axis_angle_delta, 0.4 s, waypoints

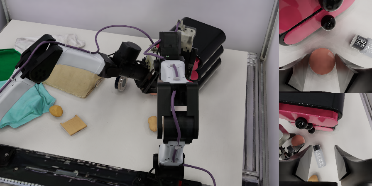R 362 -285 182, 83 -20 -52, -24 -97 1, 50. L 426 -187 30, 44 -73 -52, -86 -52 0, 55. Camera -659 -363 1048, 70 15 -70, 21 -98 0

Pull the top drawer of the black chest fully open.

right position: 0.1 0.0 0.1; rotation: -0.50 -0.31 0.81 0.3; gripper: 5.0
left position: -0.8 3.2 5.2; rotation: 0.76 0.65 -0.05 2.3; gripper: 4.0
